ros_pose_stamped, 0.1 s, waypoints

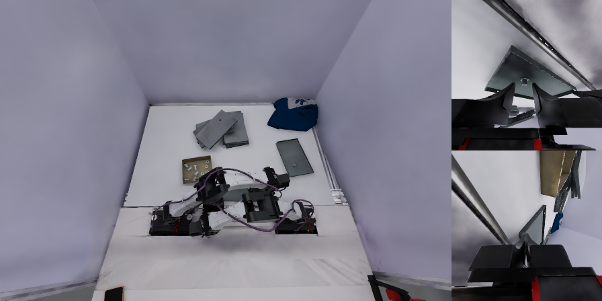R 85 65 22, 83 2 -55, 55 -11 83, 0. L 130 -114 30, 1 3 -100, -62 78 2, 43. Camera -167 40 969, 50 -1 -87, -1 -100 0
right_pose: {position: {x: 0.0848, y: 0.0651, z: 0.0217}, orientation: {x: 0.652, y: 0.592, z: 0.358, w: 0.309}}
right_gripper: {position: 0.0000}
left_pose: {position: {x: 0.1303, y: -0.1138, z: 0.0296}, orientation: {x: -0.328, y: 0.945, z: 0.014, w: 0.012}}
left_gripper: {position: 0.0428}

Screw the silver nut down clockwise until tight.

right_pose: {position: {x: 0.0847, y: 0.0648, z: 0.0218}, orientation: {x: 0.656, y: 0.592, z: 0.356, w: 0.303}}
left_pose: {position: {x: 0.1269, y: -0.1170, z: 0.0350}, orientation: {x: -0.683, y: 0.730, z: 0.009, w: 0.002}}
left_gripper: {position: 0.0441}
